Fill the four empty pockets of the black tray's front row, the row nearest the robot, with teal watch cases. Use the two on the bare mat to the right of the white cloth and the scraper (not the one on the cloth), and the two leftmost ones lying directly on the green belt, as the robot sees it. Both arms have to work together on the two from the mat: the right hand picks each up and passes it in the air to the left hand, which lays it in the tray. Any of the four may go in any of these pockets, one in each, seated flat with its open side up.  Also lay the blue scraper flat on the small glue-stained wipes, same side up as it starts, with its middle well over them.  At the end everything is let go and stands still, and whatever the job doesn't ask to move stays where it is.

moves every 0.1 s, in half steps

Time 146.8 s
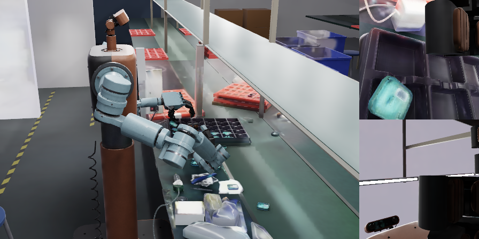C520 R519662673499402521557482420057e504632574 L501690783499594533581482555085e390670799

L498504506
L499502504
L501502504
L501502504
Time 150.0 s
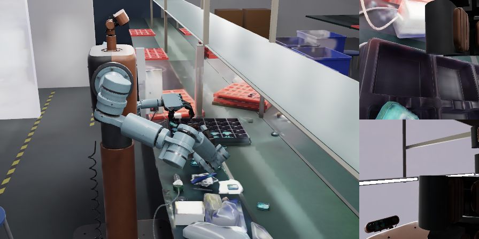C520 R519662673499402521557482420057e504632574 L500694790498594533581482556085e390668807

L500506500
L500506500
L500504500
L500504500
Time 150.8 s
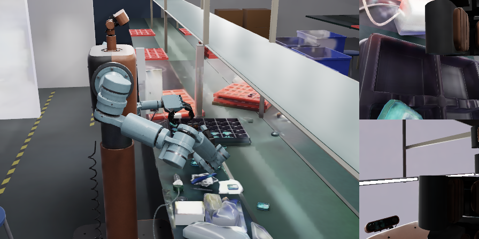C520 R519662673499402521557482420057e504632574 L500696789498594533581482556085e390668807

hold
L500502500
L500504500
L500506500
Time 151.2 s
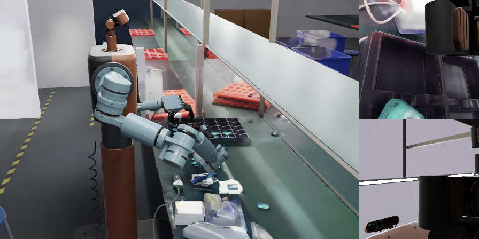C520 R519662673499402521557482420057e504632574 L500697789498594533581482556085e390668807

L500506500
L500504500
L502502501
L504502499
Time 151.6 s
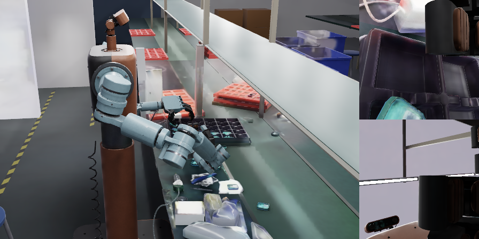C520 R519662673499402521557482420057e504632574 L501697789499594534581481555085e390668807

L504502499
L504502499
L504502499
L505500497
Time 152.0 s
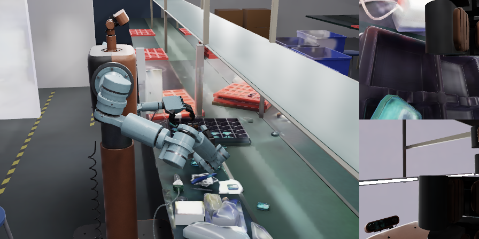C520 R519662673499402521557482420057e504632574 L501698789499594534581481555085e391669806

hold
L502502499
L504502499
L505500497
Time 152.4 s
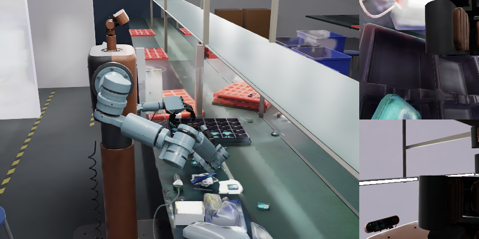C520 R519662673499402521557482420057e504632574 L502698789499594534581481555085e392669806

L505500497
L504500499
L504500499
L503500497
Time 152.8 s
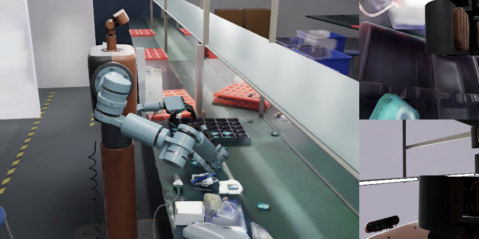C520 R519662673499402521557482420057e504632574 L503698789499594534581481555085e392670805

L501498498
hold
L500496500
L500496500
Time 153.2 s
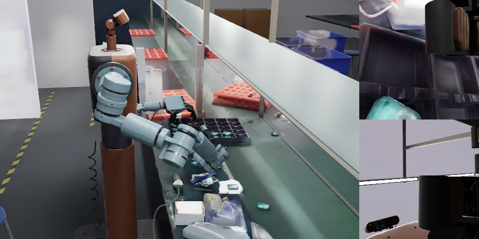C520 R519662673499402521557482420057e504632574 L503697788499594534581481555085e392670805

L500496500
L500496500
L500496500
L499496502
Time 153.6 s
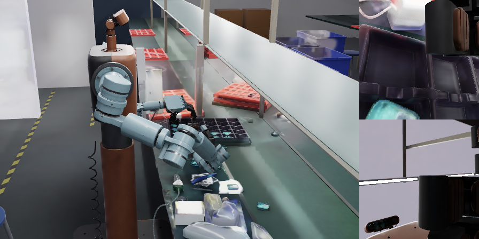C520 R519662673499402521557482420057e504632574 L503696788499594534581481555085e392670805

L499496502
L500496500
L500494500
L498494499
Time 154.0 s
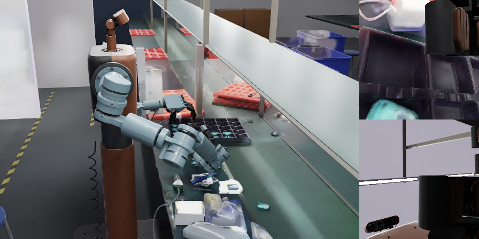C520 R519662673499402521557482420057e504632574 L503695788499594534581481555085e392670805

L498496499
L499496502
L499496502
L500496500
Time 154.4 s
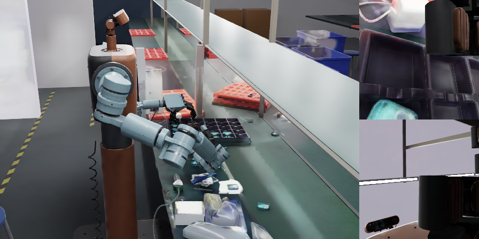C520 R519662673499402521557482420057e504632574 L503694788499594533581482555085e392670805

L500496500
L500496500
L500496500
L500496500
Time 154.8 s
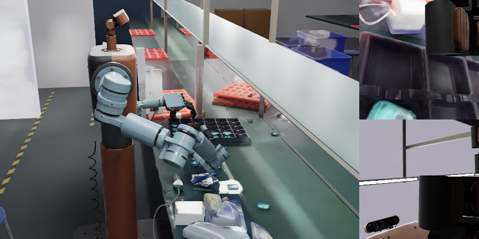C520 R519662673499402521557482420057e504632574 L503693788499594534581482555085e392670805

L500496500
L498496499
L498496499
L499496502
